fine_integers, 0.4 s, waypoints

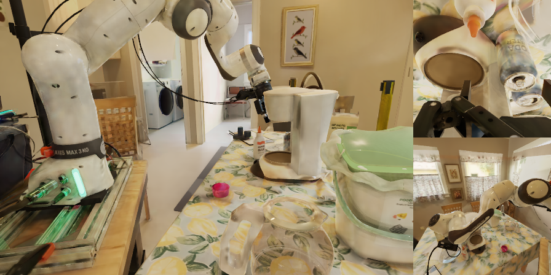R 672 297 172, 22 -42 -88, 88 48 -1, 84. Camera 260 -633 383, 12 96 -27, 99 -14 -4
67177,29695,17168,13781,23183,-3589,8416

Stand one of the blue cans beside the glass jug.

70374,30136,16446,13929,23220,-3419,8390
